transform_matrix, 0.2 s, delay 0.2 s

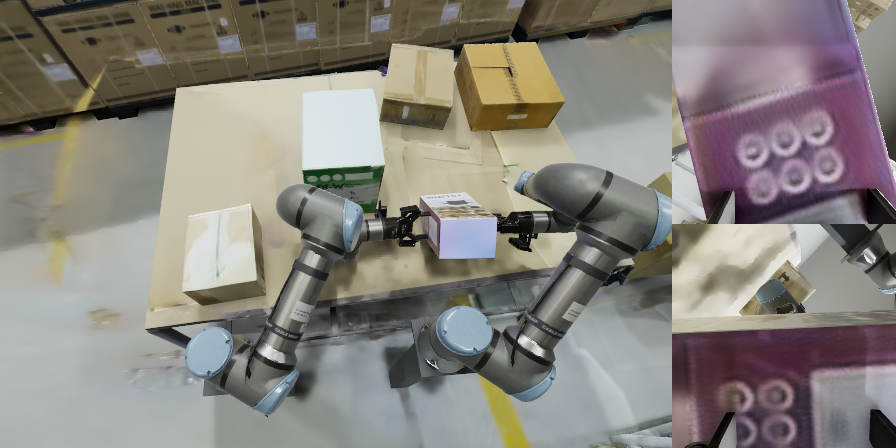R 376 -504 194, 7 100 0, -72 6 70, 88. L 386 -341 190, 4 -100 -6, 49 -4 87, 88. Camera -160 -6 1236, 48 -2 -87, -8 -100 -3
right matrix: -0.694 -0.716 0.075 0.376 0.049 0.057 0.997 -0.504 -0.718 0.696 -0.004 0.194; gripper: 0.088
left matrix: 0.873 0.486 0.041 0.386 0.067 -0.036 -0.997 -0.341 -0.483 0.873 -0.064 0.190; gripper: 0.088

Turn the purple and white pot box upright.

right matrix: -0.938 -0.341 0.067 0.384 0.062 0.026 0.998 -0.501 -0.342 0.940 -0.003 0.185
left matrix: 0.582 0.812 0.050 0.393 0.164 -0.057 -0.985 -0.340 -0.797 0.581 -0.166 0.182
